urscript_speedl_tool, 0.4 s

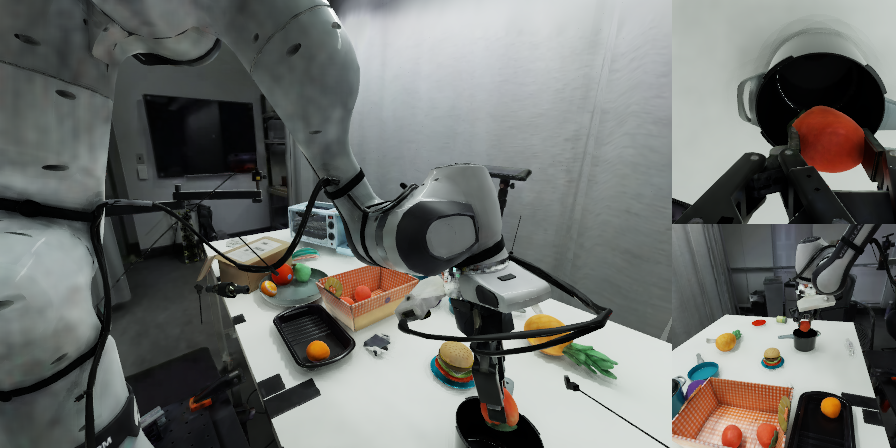R 227 360 319, 18 97 -19, 53 7 85, 46. Camera 486, -1 26 97, 100 3 0

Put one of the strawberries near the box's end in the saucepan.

speedl(in_tool([-0.005, -0.004, 0.002, -0.01, -0.01, 0.01]), a=5)
rq_move(238)
